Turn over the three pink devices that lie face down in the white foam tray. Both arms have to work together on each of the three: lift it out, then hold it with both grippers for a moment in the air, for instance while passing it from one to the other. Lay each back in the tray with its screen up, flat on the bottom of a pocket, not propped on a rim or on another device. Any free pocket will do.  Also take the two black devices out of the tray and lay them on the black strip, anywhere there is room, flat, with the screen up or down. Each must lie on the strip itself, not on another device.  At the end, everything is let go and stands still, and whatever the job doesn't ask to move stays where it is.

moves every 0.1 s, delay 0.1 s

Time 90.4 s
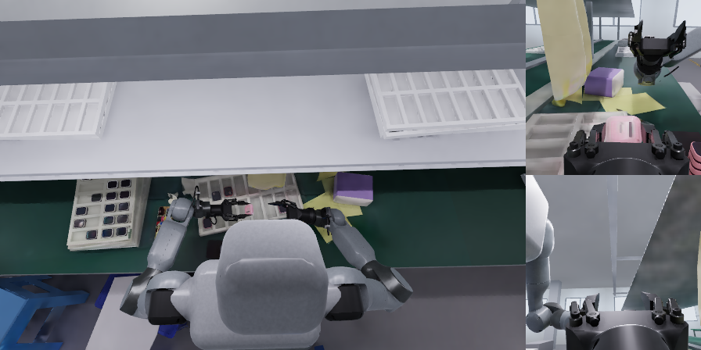C568 R501769321411455497497500600063e604765248 L484804333596527510512496401050e392771240

L501487495501501494490
L501488494500501494490
L501486495501501493490
L501486496501501494490
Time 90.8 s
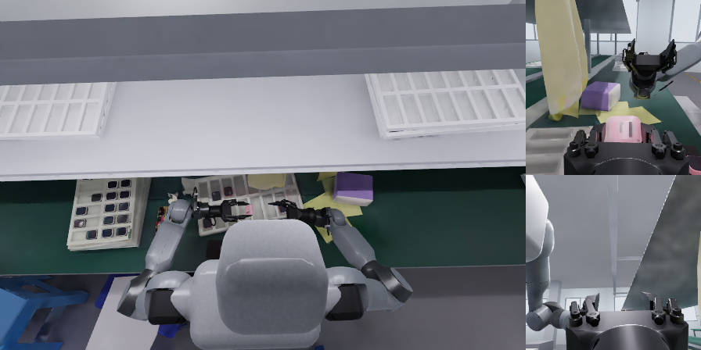C568 R501769321411455497497500600063e604765248 L485799331598518509510497401050e390770239

L501487496500500494490e495496498
L501486496501500493490e494496499
L501488494501501494490
L501487494500501494490
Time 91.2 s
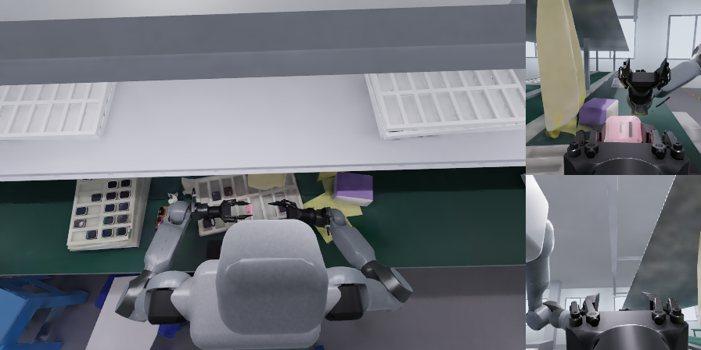C568 R501769321411455497497500600063e604765248 L486793329599509509509497400050e390770238

L501486496500501494490
L502486496501501494490
L501486496501500494490e495496500
L501486496500500493490e493495500
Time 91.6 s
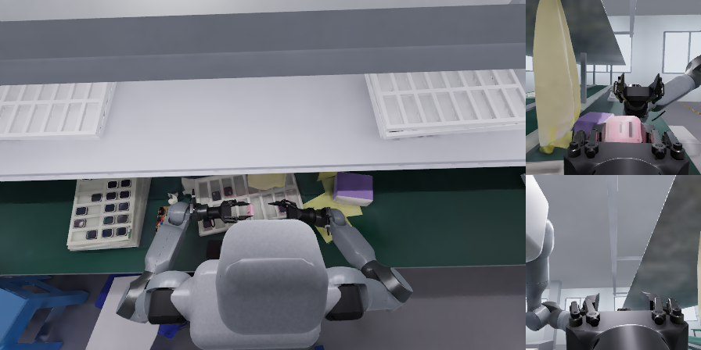C568 R501769321411455497497500600063e604765248 L486787328600500508508497400050e390770238

L501487494500501494490
L502487495501501494490
L501486495501501493490
L501486496500501493490e496497501
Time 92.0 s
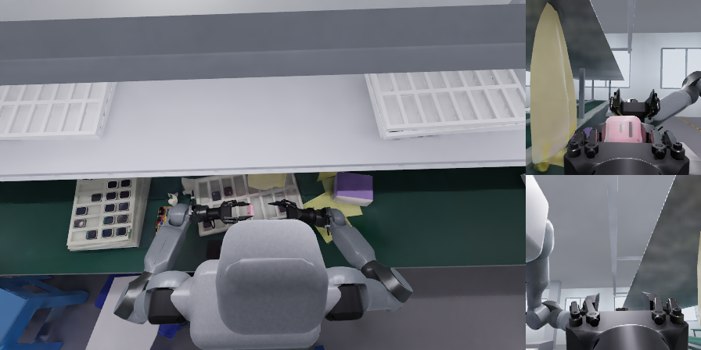C568 R501769321411455497497500600063e604765248 L487781326599490507506498400050e389769237

L502487497500501494490e494496502
L503487496501501495490
L504486496501500494490
L504485496501501493490
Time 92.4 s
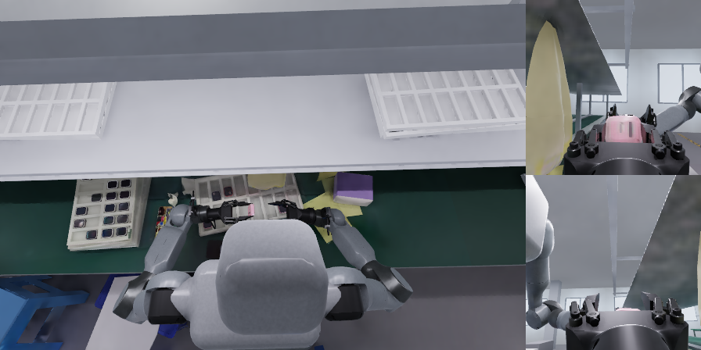C568 R501769321411455497497500600063e604765248 L488775324598482506505498400050e388768238

L503485496501501493490e498499503
L503487497501500494490e495497504
L504488496500501494490
L506486497500501493490
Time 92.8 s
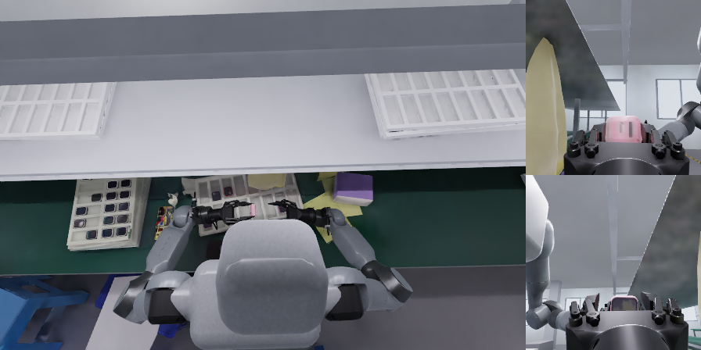C568 R501769321411455497497500600063e604765248 L489770323596472505504498400050e389769238

L506486498501501493490
L506487497501501494490e500501504
L506487498501500494490e499499505
L504491498501500496490
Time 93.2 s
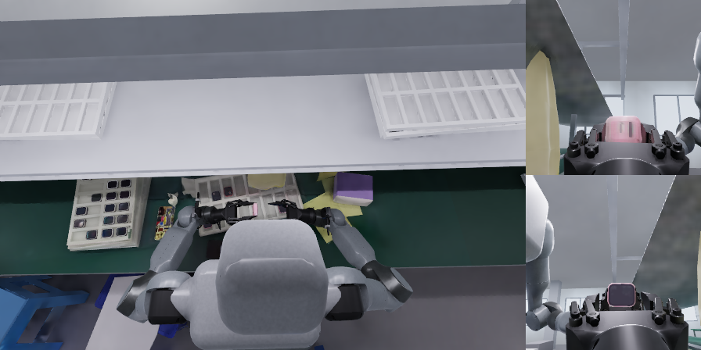C568 R501769321411455497497500600063e604765248 L492764322593463503503499400050e391770239

L504490498501501495490
L505487498501501494490
L504492499500500496490e500500504
L501497499e496497503
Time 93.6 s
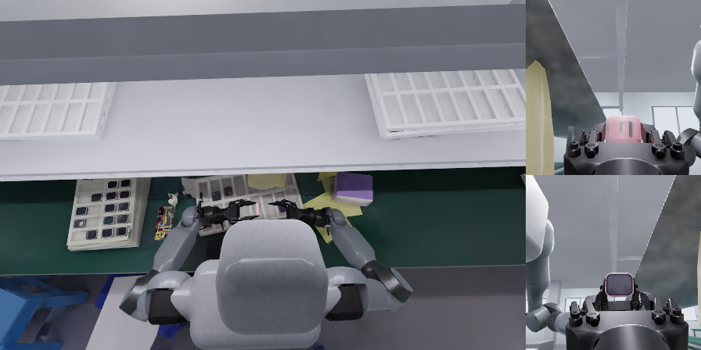C568 R501769321411455497497500600063e604765248 L494760321590457502502500400050e392771239

hold
hold
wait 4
R496498500
R492496500
